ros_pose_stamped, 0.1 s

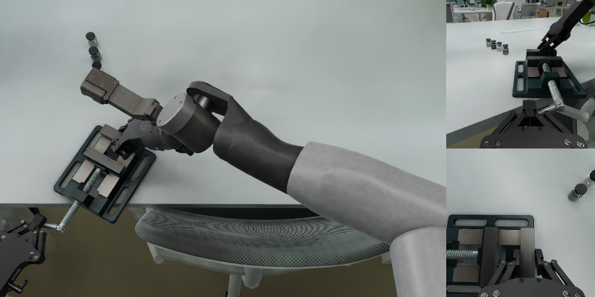R 499 192 46, 26 56 -78, 91 -43 0, 21. L 345 319 33, 90 -44 -4, -44 -90 -1, 0. Camera 146 -6 867, 38 1 -93, 3 -100 0
right_pose: {position: {x: 0.4992, y: 0.1922, z: 0.0462}, orientation: {x: -0.798, y: -0.506, z: -0.277, w: 0.178}}
right_gripper: {position: 0.0208}
left_pose: {position: {x: 0.3451, y: 0.3188, z: 0.0328}, orientation: {x: 0.702, y: -0.167, z: 0.675, w: 0.152}}
left_gripper: {position: 0.0000}

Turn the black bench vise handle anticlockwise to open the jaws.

right_pose: {position: {x: 0.4992, y: 0.1923, z: 0.0462}, orientation: {x: -0.798, y: -0.505, z: -0.277, w: 0.177}}
right_gripper: {position: 0.0142}
left_pose: {position: {x: 0.3379, y: 0.3054, z: -0.0026}, orientation: {x: 0.708, y: -0.164, z: 0.670, w: 0.154}}
